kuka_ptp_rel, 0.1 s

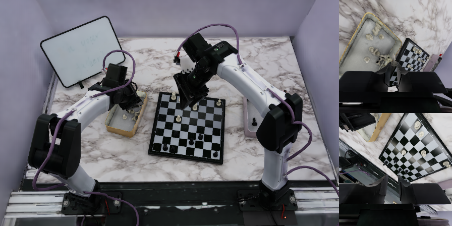R joints 35 113 110 -71 -20 9, 295 -26 177, 1 43 -90, 49 -79 -37, 33. L joints -17 93 58 -19 7 -45, 359 152 85, 52 -28 -81, 31 -82 48, 19. Camera -169 45 953, 48 -1 -88, -2 -100 1

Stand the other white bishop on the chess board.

R: PTP_REL {A1 0.25, A2 -0.03, A3 -1.43, A4 1.15, A5 0.00, A6 0.14}
L: PTP_REL {A1 -1.52, A2 -1.69, A3 -3.16, A4 3.81, A5 -0.26, A6 1.57}
L: GRIP(0.0)
